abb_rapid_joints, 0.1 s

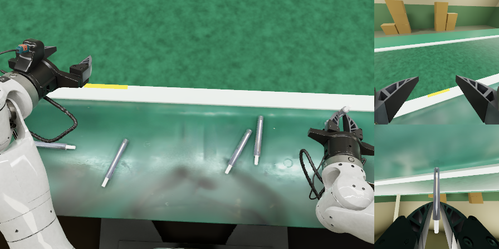R joints -47 -21 -16 -112 -109 34 63, 402 -322 107, 88 -23 -42, 26 97 1, 15. L joints 91 -84 -117 -118 27 52 -63, 467 302 226, 78 -24 -57, -27 -96 3, 90. Camera 95 34 889, 32 1 -95, 4 -100 0
T_ROB_R: MoveAbsJ [-47.4,-20.9,-15.6,-111.9,-109.1,34.3,62.6], vmax, fine, tool0;
T_ROB_R: g_MoveTo 14.8;
T_ROB_L: MoveAbsJ [91.2,-83.9,-117.3,-117.5,27.1,52.5,-63.4], vmax, fine, tool0;
T_ROB_L: g_MoveTo 89.8;

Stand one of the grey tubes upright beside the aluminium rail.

T_ROB_R: MoveAbsJ [-47.8,-21.9,-15.9,-110.7,-110.0,34.8,63.3], vmax, fine, tool0;
T_ROB_R: g_MoveTo 0.0;
